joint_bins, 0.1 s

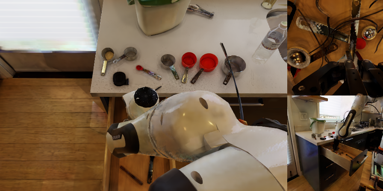R joints -7 21 13 -142 5 170 -56, 494 72 -134, 10 9 -99, -83 56 -3, 10. Camera 224 104 691, 44 -11 -89, -24 -97 0

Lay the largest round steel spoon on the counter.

126 122 130 126 130 124 127 0
